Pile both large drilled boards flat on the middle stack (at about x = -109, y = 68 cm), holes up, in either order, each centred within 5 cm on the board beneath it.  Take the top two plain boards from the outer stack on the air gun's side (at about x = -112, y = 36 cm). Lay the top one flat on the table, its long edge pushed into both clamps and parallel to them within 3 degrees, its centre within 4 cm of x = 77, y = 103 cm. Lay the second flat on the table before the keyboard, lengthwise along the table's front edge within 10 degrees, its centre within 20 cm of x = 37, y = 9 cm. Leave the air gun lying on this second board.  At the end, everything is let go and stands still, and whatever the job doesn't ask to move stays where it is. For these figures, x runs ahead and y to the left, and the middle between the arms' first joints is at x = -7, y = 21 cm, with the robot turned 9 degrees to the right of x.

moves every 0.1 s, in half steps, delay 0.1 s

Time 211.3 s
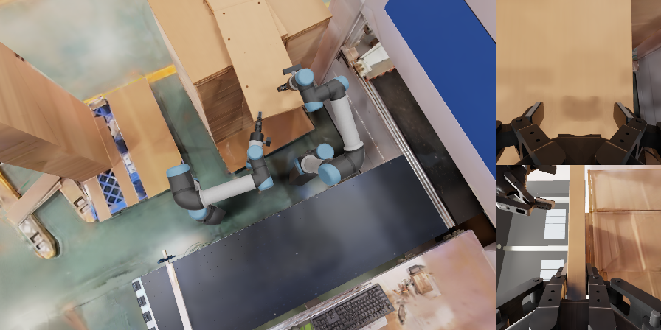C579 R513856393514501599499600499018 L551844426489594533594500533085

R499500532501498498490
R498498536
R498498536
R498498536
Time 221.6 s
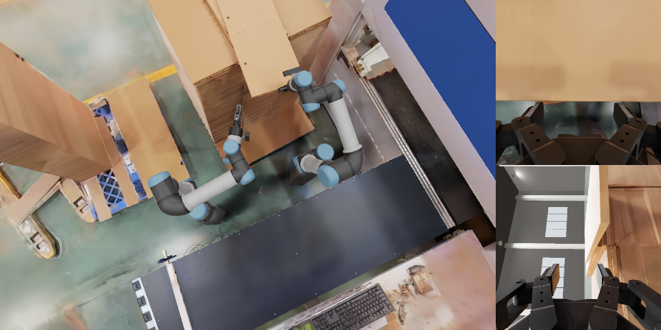C579 R484845396514500599501600500045 L554859432490594532595500531085

R478496480 L495498537
R478496480 L495498537
R478494480 L495498539500498500500
R485498485 L496500531
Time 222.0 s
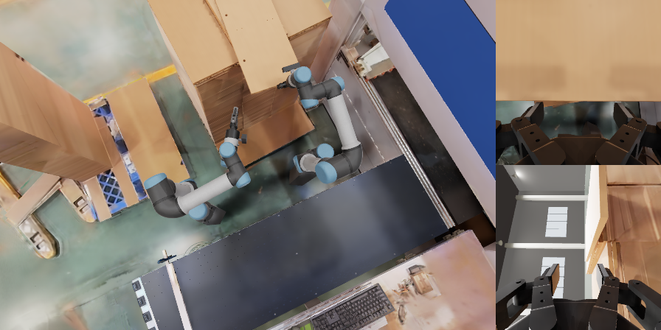C579 R480844392514500599501600500045 L553859438489594532595500532085

R492500492 L496500531
L495500533
L495500539500498500500
L495500539
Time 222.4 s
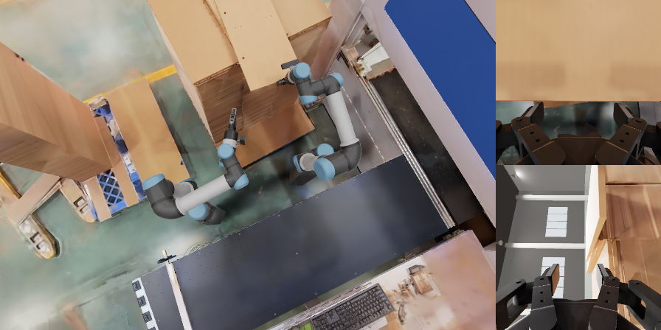C579 R479843391514500599501600500045 L552859443489594532594500533085

L495500539
L495498539
L495500539500498500500
L496500535
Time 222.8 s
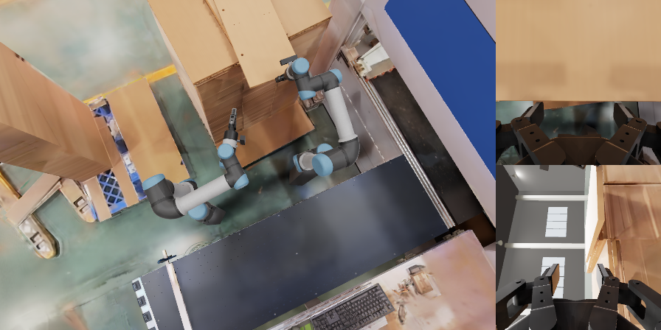C579 R479843391514500599500600500045 L551859448489594532594499535085

L496500535
L496500535501498503500
L495500539
L495500539
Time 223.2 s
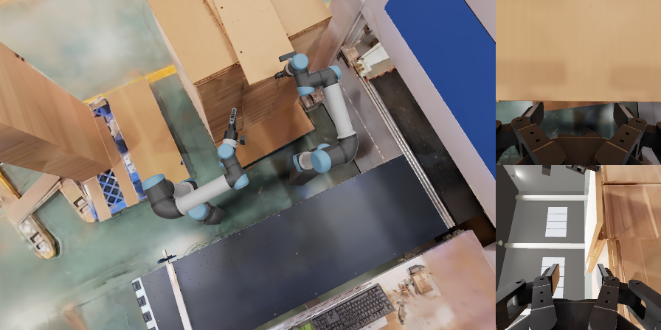C579 R479843391514500599500600500045 L550859454488594532593500536085

L493500538
L495500539500498500500
L495500539
L496500535
